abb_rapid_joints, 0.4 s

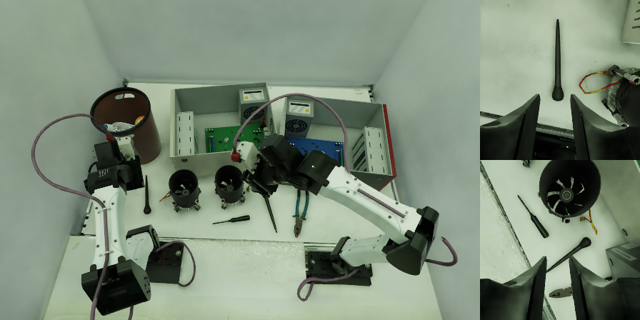R joints 56 77 76 -50 -8 -11, 170 -16 232, 22 59 -77, 94 -34 0, 25. L joints 21 49 45 -53 3 5, 191 371 147, 51 14 -85, 27 -96 0, 34. Camera -170 11 990, 48 3 -88, 6 -100 0
T_ROB_R: MoveAbsJ [55.8,77.1,75.7,-50.1,-8.5,-11.0], vmax, fine, tool0;
T_ROB_R: g_MoveTo 25.3;
T_ROB_L: MoveAbsJ [20.8,49.5,44.8,-53.0,2.9,4.6], vmax, fine, tool0;
T_ROB_L: g_MoveTo 33.8;

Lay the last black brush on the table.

T_ROB_R: g_MoveTo 25.9;
T_ROB_L: MoveAbsJ [20.4,50.2,47.9,-58.0,2.5,4.4], vmax, fine, tool0;
T_ROB_L: g_MoveTo 34.5;
